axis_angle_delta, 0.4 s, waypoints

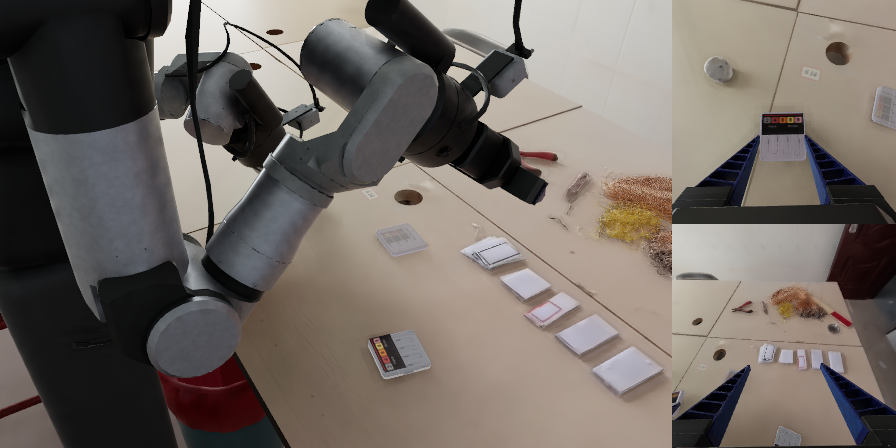R 440 -226 236, 81 10 -58, 12 -99 -1, 103. L 344 134 28, 55 15 -82, 26 -96 0, 66. Camera -47 -659 623, 40 69 -60, 87 -50 0

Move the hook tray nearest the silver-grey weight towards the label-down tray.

left position: 1.3 -1.6 -0.1; rotation: 0.90 -0.44 -0.01 0.2; gripper: 5.2
